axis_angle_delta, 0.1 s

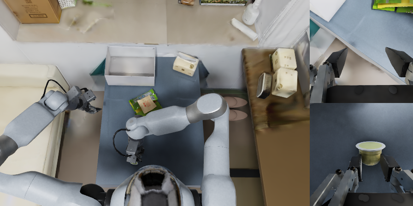R 210 94 25, -33 8 -94, 24 97 -1, 31. L 484 301 133, 29 -41 -86, -81 -59 1, 70. Camera 38 8 1307, 36 -2 -93, 1 -100 2

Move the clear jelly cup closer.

right position: 0.1 0.1 2.9; rotation: 0.30 -0.89 0.33 0.1; gripper: 2.3
left position: 0.0 0.0 0.0; gripper: 7.1
